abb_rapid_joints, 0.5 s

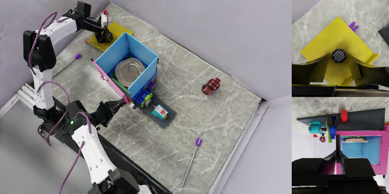R joints 74 115 94 -65 44 -95, 250 36 168, 68 -15 -72, 21 98 0, 12. L joints 17 137 108 -29 41 46, 558 382 43, 57 -51 -65, -67 -75 0, 70. Camera 201 -149 883, 20 15 -97, 58 -81 0
T_ROB_R: MoveAbsJ [73.5,114.7,93.5,-65.0,44.1,-95.5], vmax, fine, tool0;
T_ROB_R: g_MoveTo 12.0;
T_ROB_L: MoveAbsJ [17.2,137.1,108.2,-28.8,40.5,46.2], vmax, fine, tool0;
T_ROB_L: g_MoveTo 69.6;

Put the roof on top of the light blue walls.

T_ROB_R: g_MoveTo 0.0;
T_ROB_L: MoveAbsJ [17.1,136.7,107.1,-27.7,40.4,46.0], vmax, fine, tool0;
T_ROB_L: g_MoveTo 29.0;
